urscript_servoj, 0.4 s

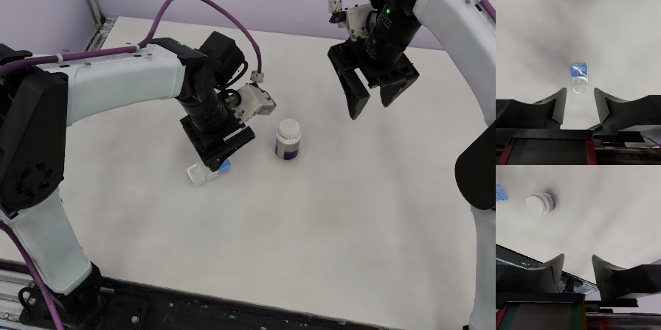R joints 26 127 133 -85 -4 -9, 384 -113 177, 15 14 -98, 58 -81 -3, 59. L joints -26 101 70 -45 4 26, 311 160 71, 20 -18 -96, -78 -62 -5, 59. Camera -112 8 699, 54 10 -84, 17 -99 -1
servoj([0.4474, 2.2187, 2.3266, -1.4822, -0.0667, -0.1618]) # right
rq_move(81) # right
servoj([-0.4489, 1.7563, 1.2279, -0.7819, 0.0707, 0.4467]) # left
rq_move(81) # left

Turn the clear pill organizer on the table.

rq_move(83) # right
servoj([-0.4443, 1.8595, 1.2523, -0.7855, 0.0683, 0.4234]) # left
rq_move(83) # left
